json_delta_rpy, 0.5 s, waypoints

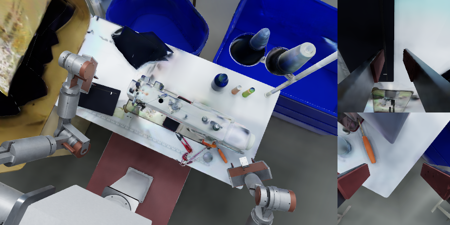R 392 -421 100, 28 0 -96, 63 -76 19, 84. L 458 369 57, 1 -1 -100, 99 15 1, 31. Camera 339 -88 1141, 12 6 -99, 42 -91 0

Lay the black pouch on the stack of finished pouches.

{"right": {"position": {"x": -0.4, "y": -0.2, "z": -0.4}, "rotation": {"roll": 0.0, "pitch": 0.2, "yaw": 0.0}}, "left": {"position": {"x": -2.6, "y": 0.1, "z": -18.5}, "rotation": {"roll": 0.3, "pitch": 0.5, "yaw": -0.6}, "grip": 0.36}}
